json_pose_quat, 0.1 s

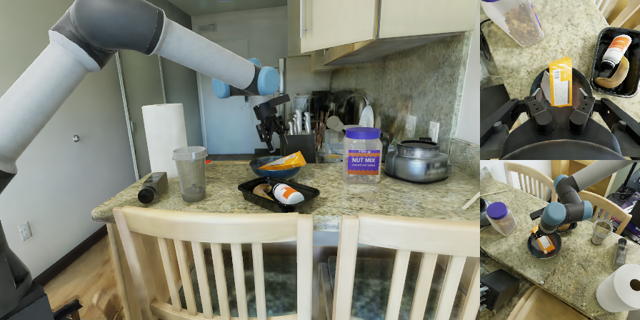R 769 -231 123, 4 -33 -94, -99 14 -9, 77. Camera -104 -578 331, 84 48 -26, 49 -87 -6
{"arm": {"position": [0.769, -0.231, 0.123], "rotation": [0.094, 0.641, -0.749, 0.138], "gripper": 0.077}}

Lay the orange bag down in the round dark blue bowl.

{"arm": {"position": [0.770, -0.227, 0.155], "rotation": [0.092, 0.640, -0.749, 0.142]}}
